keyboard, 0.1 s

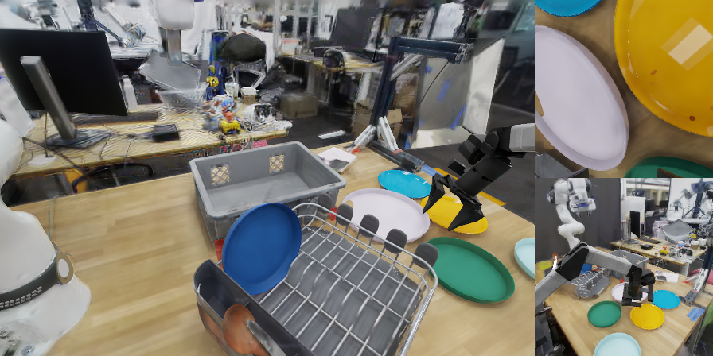R 465 466 532, -43 90 8, 80 42 -44, 74. Camera 531, 1 54 84, 100 -2 0

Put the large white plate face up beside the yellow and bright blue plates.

> d6 r5 s13
